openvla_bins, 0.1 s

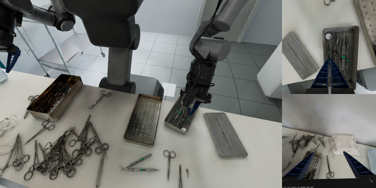R -549 -91 523, 1 99 -15, -100 0 -4, 101. L 222 79 625, -4 88 47, -83 -29 47, 6. Camera 536, 0 -71 -71

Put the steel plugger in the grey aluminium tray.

128 128 128 128 128 128 255 128 129 128 128 128 128 0
